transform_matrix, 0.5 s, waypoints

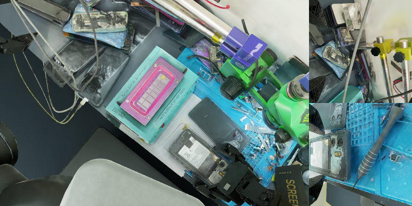R 266 -72 15, 1 61 -79, -100 1 0, 80. L 268 450 186, 76 -30 -58, -37 -93 0, 92. Camera 172 15 1073, 12 10 -99, 62 -79 0
right matrix: -0.011 -1.000 0.008 0.266 -0.791 0.014 0.612 -0.072 -0.612 0.000 -0.791 0.015; gripper: 0.080
left matrix: 0.536 -0.372 0.758 0.268 -0.213 -0.928 -0.305 0.450 0.817 0.002 -0.577 0.186; gripper: 0.092

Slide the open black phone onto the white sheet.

right matrix: -0.008 -1.000 0.009 0.266 -0.790 0.012 0.613 -0.057 -0.613 -0.003 -0.790 0.016; gripper: 0.071
